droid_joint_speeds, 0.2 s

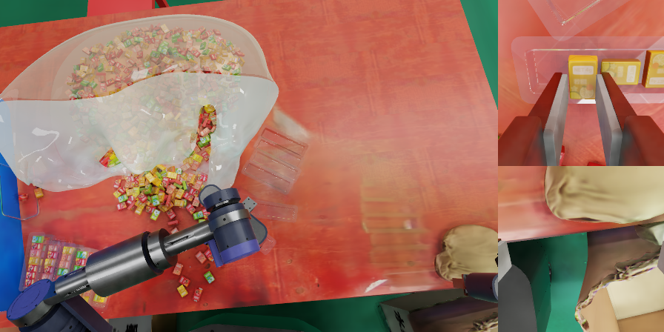R joints 117 -69 -68 -106 14 138 -4, 415 -468 107, 2 0 -100, 2 -100 0, 90. L joints 29 96 -32 -56 -47 97 -30, 515 43 33, 0 0 -100, -59 -81 0, 16. Camera 416 -41 853, 29 8 -95, 6 -100 -7

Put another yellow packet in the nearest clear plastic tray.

[0.00, 0.00, 0.00, 0.00, 0.00, 0.00, 0.00, 0.00, 0.00, 0.00, 0.00, 0.00, 0.00, 0.00, 0.00, 0.85]
